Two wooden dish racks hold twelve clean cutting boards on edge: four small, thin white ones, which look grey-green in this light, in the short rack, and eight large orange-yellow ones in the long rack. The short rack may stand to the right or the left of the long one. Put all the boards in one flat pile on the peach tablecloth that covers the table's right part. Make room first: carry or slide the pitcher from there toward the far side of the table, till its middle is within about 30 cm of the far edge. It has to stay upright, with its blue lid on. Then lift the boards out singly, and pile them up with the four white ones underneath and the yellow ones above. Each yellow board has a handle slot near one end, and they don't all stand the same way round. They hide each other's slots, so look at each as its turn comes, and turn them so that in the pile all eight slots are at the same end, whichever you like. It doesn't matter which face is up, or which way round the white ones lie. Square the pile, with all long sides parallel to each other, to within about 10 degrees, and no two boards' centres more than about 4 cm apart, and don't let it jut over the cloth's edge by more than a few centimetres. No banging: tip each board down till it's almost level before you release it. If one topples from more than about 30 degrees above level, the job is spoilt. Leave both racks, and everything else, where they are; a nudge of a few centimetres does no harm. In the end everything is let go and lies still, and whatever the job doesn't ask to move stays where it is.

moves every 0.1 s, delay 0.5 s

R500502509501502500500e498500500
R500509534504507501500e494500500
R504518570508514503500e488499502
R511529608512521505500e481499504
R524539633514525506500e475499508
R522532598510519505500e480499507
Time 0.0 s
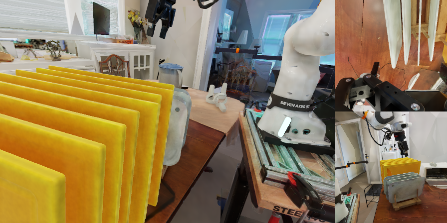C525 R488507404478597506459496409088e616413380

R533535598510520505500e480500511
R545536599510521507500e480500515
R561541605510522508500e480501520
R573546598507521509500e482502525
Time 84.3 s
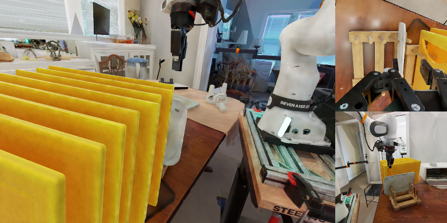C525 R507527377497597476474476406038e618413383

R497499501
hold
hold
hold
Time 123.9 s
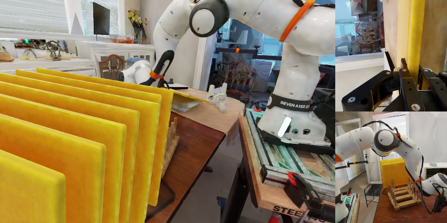C525 R502581511565531569479595478013e533483411

hold
hold
hold
R500501500500500500526
R500501500500500500525
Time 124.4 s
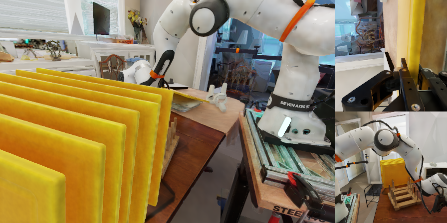C525 R502581510565531569479595477013e533483411

R500501501500500500525
R500501501500500500516
R500501501500500500507
hold
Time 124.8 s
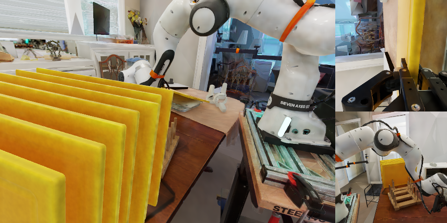C525 R502581510565531569479595477013e533482411

hold
hold
hold
hold
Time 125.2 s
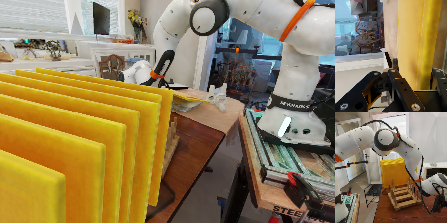C525 R502581510565531569480595477038e533482411

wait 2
R498514500496500505500
R498527499491500509500
R496537497487501512500
R496542494485502514500
R493534488487502511500
R488525483490502508500
R484515478492502506500
R479510473493501506500
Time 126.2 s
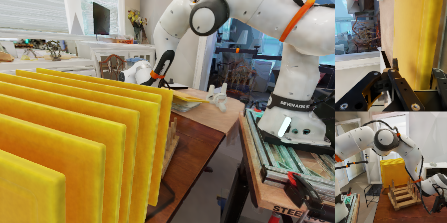C525 R501584510563535569477594474038e534482411

R475493471490501510500
R474477470486501513500
R480462459485500513500
R490453447485499513500
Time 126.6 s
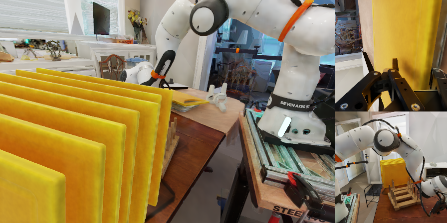C525 R500593508560547565469589465038e535482414

R500455434485498512500
R507462424485497511500
R511468419484496511500
R512470419485496511500
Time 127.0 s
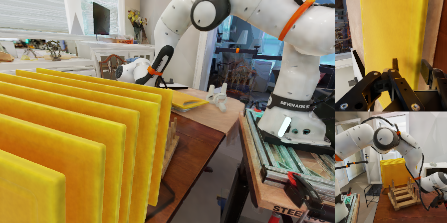C525 R491589500555557561462582458038e536475412

R513470421485496511500
R512468423485496511500
R511467424485496511500
R509466425485496511500
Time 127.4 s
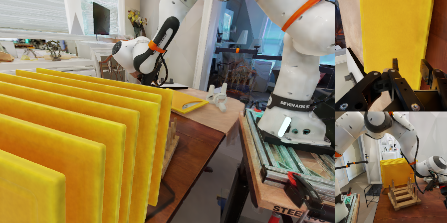C525 R487572484547568556456573447038e543454407

R508465426485496510500
R507465427485496510500
R505465428485496510500
R504465429485497511500
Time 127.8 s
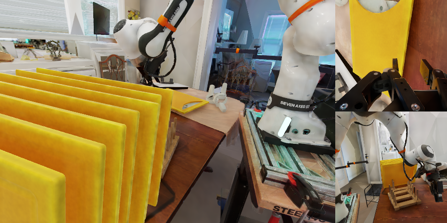C525 R488560462538578550454562437038e555437401

R503464430485497510500
R502464431485496510500
R502463431486496510500
R502462431486496509500
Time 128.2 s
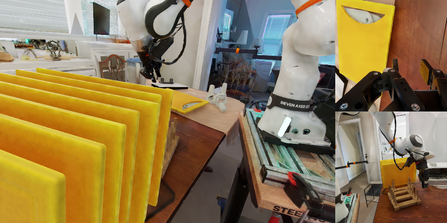C525 R489548441529586541453550427038e569425395

R502462431486497509500
R502461431485497508500
R503460432485497507500
R503459433485497506500
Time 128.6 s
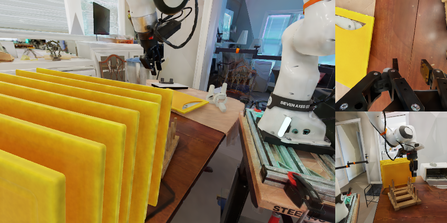C525 R490535421519593531454536419038e582418390

R502459432486497506500
R501460432486497506500
R501468437486497505500
R500475443487497504500
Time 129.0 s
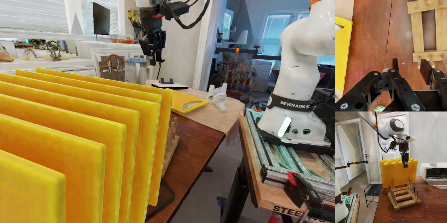C525 R490523401510598519456522413038e595414385

R499481449488498503500
R497489463490499502500
R497494461490499502500
R496498457489499502500
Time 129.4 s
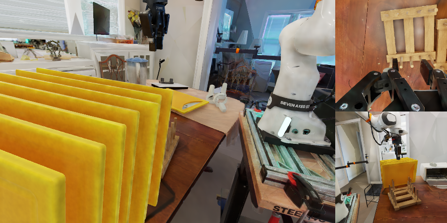C525 R490512383503600509460510409038e604413383

R495500452488499503500
R494500459490500503500
R492501464491500504500
R491501468491500504500
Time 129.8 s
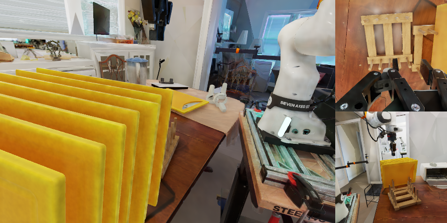C525 R491506369499600500464500407038e609413382

R491501471492501504500
R491501474492501504500
R491500477493502503500
R491500480493502503500
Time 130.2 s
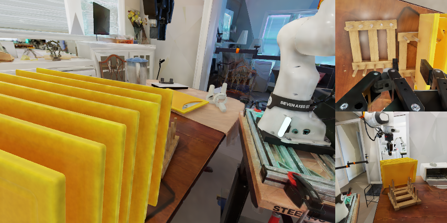C525 R493505357499600492467492406038e609413381

R491500482494502503500
R490501483494502503500
R490501483494502503500
R490501483494502503500
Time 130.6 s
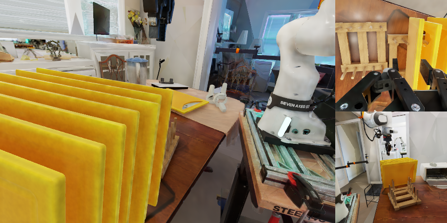C525 R493505350497599487469487406038e609413381

R490501485495502503500
R491501488496502502500
R491500491496503502500
R490500492496503502500
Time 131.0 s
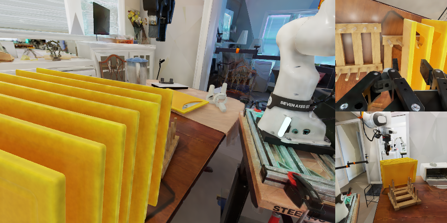C525 R493505347497599485470485406038e609413381

R490500493496503502500
R490500493496503502500
R492501494497503501500
R494502496
